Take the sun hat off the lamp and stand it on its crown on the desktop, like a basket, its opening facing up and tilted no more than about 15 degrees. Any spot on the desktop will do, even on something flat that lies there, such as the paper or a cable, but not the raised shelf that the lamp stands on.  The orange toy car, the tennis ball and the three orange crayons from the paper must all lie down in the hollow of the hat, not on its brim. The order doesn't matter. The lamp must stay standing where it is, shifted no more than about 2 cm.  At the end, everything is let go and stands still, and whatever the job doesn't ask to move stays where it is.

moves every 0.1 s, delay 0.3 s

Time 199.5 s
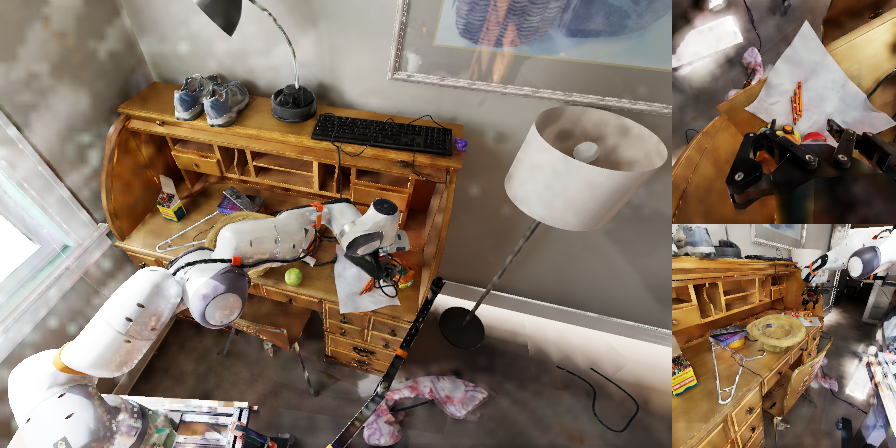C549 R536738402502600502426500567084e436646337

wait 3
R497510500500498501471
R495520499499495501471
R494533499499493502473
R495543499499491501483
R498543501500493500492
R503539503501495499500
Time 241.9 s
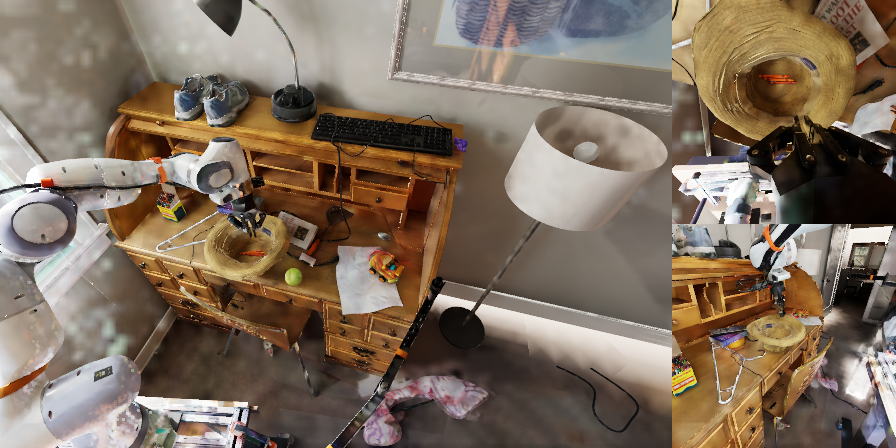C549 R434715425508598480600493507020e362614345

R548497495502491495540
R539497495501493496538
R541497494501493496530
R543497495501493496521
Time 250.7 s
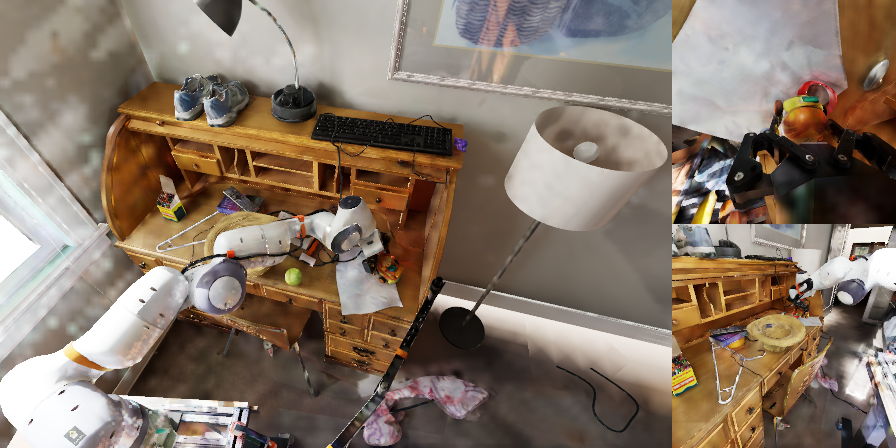C549 R547748419538593497549483585084e430666346

R504505502
R502504502
R501501503
R500500502
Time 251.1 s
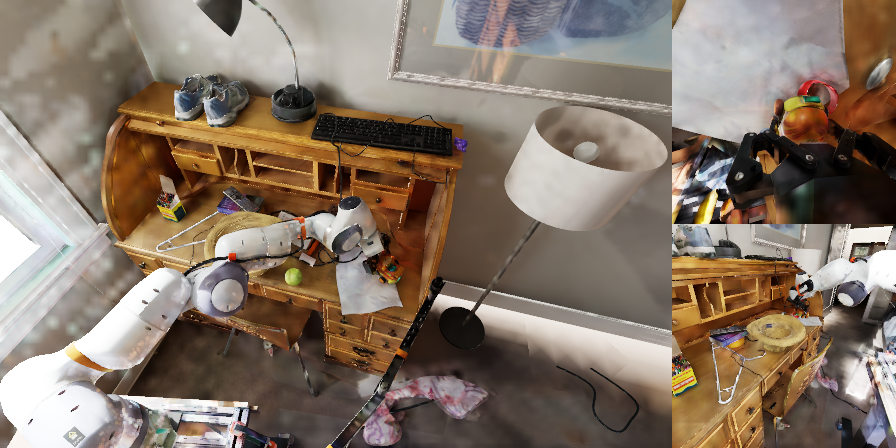C549 R548749418539592496550483585084e431667345

R499499502
hold
hold
hold
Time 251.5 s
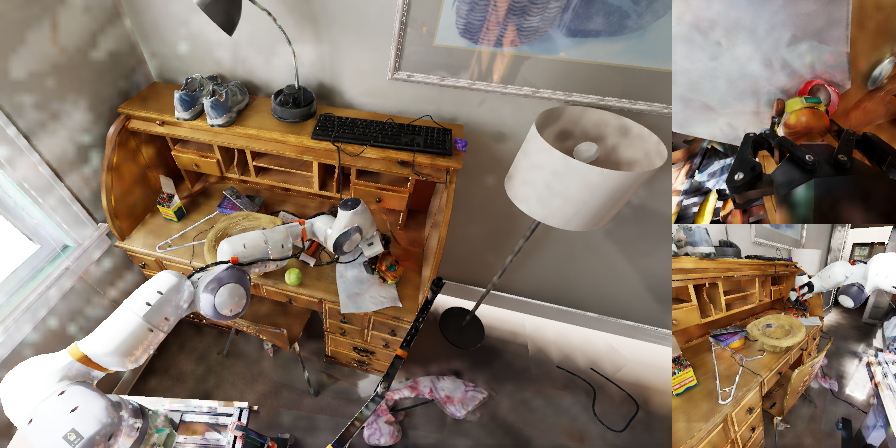C549 R548750419539592497549482585084e432669344

hold
R500499500
R501498501
R501498501499499500460
R501498501499499500460
R500500500499500500460e501501499
R500502499500500500460e500501500
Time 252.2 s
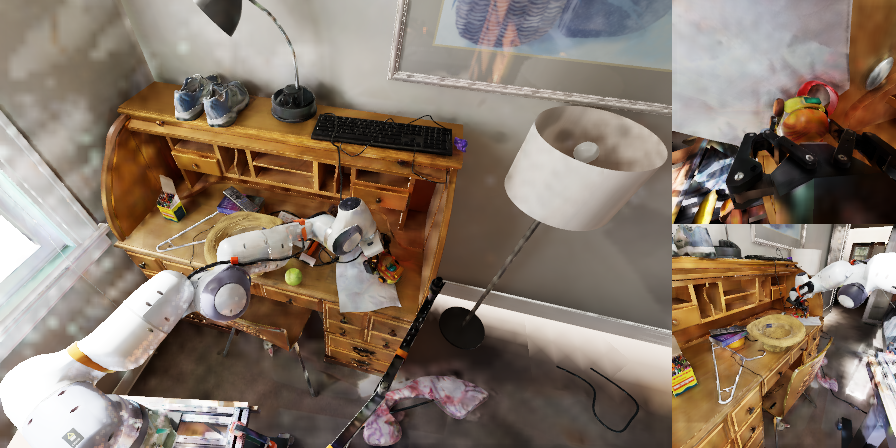C549 R548749420540592497549482585082e432669344

R500502499500500500460
R500502499500500500460
R500502499
R500502499
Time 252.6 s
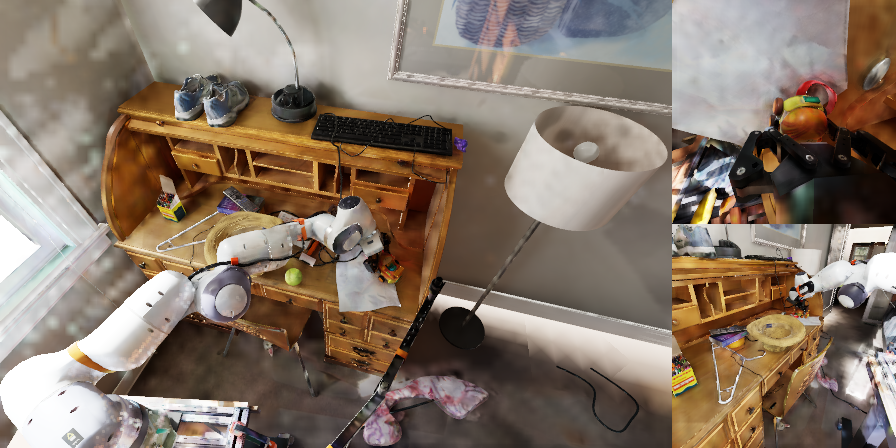C549 R548749420540592497549482585075e432669344

R500502499
R500502499
R500497499
R499491498
R498486498
R497481498
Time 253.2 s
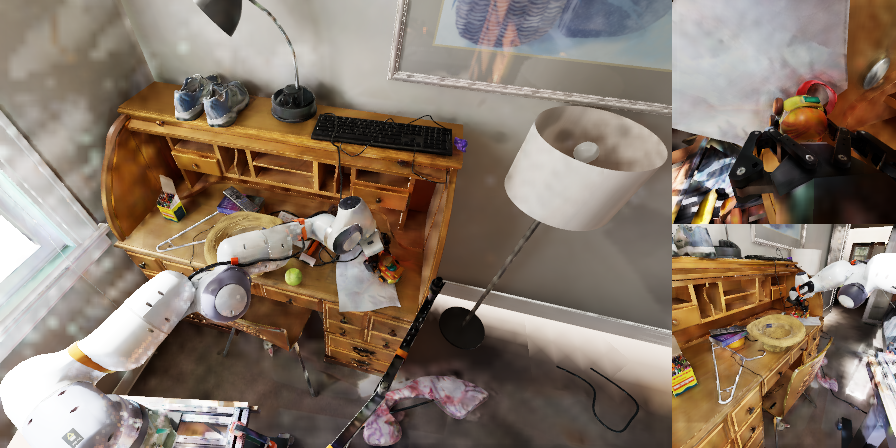C549 R548749420540592497549482585075e432669344

R496476499
R496472500
R496476500
R496482500
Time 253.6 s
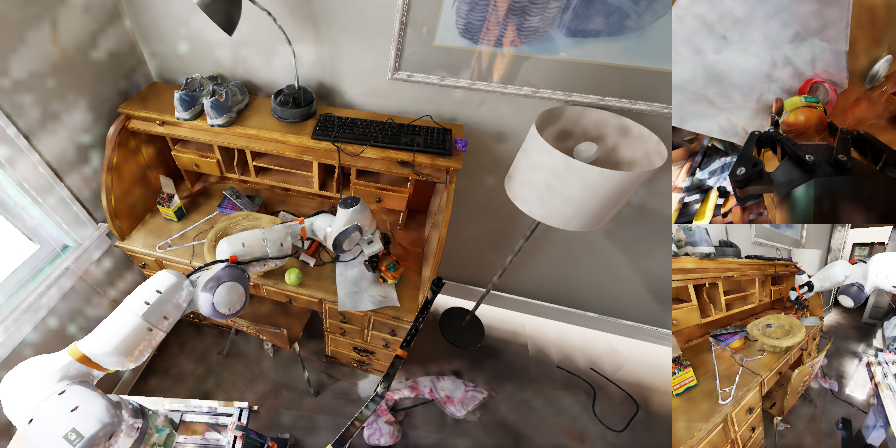C549 R548747419540591496550482585075e431667345

R497488500
R497492500
R497493500
R498493500
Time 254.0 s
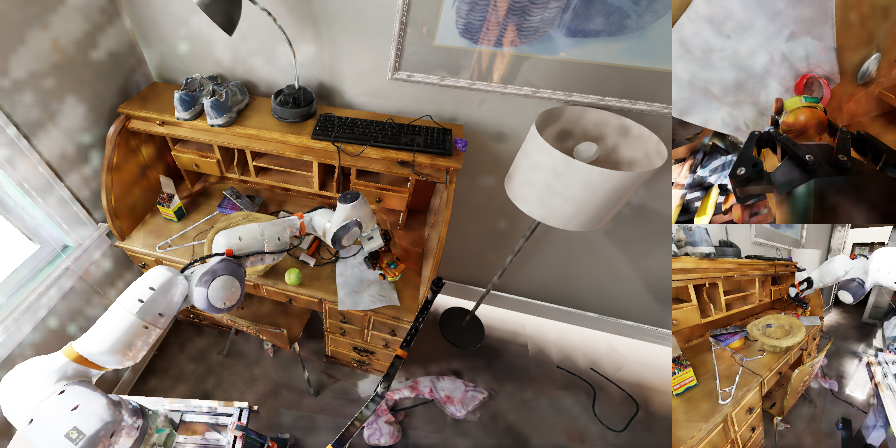C549 R548743419540592496550482585075e430664346

R498495500
R499497500
hold
hold
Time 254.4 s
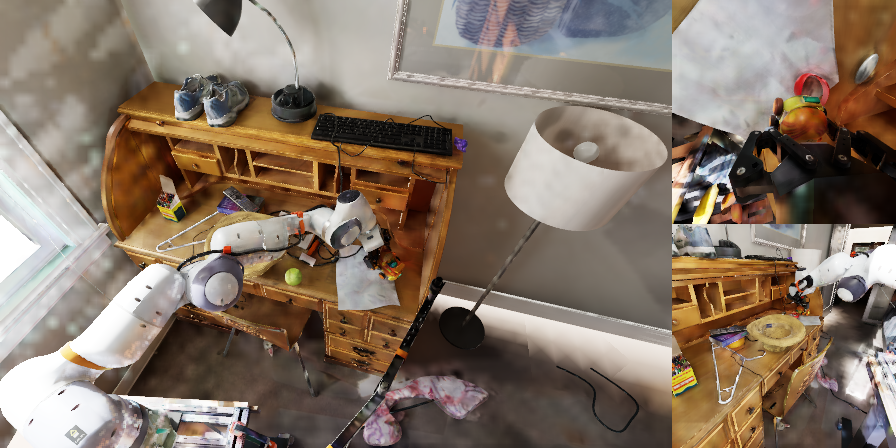C549 R547741419540591496549482585075e429662347

R500503501
R500502502
R500501502
hold
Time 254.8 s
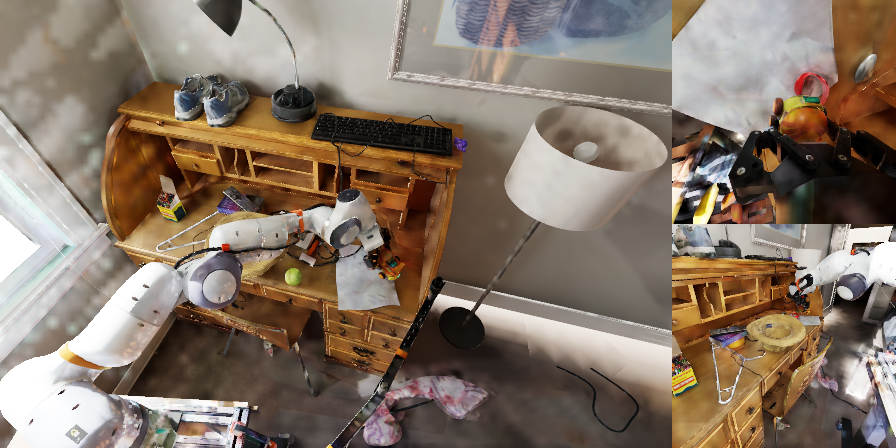C549 R547741419540592496549482585075e428660347

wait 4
R498500496499503498490
R494500492497506497490
R489501487496509496490
R485501483494512494490
R484499480493513493490
